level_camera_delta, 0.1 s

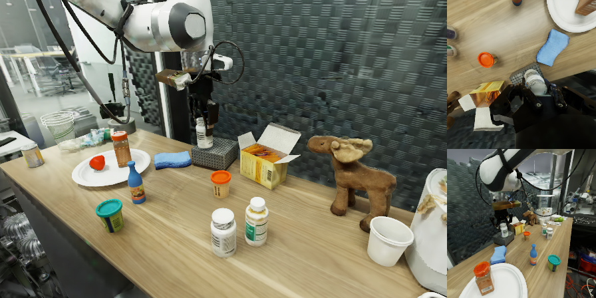R -62 257 635, 1 100 -2, -56 2 83, 47. Camera 373, -1 45 89, 100 2 0

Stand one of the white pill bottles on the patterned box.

R504502503501497503460
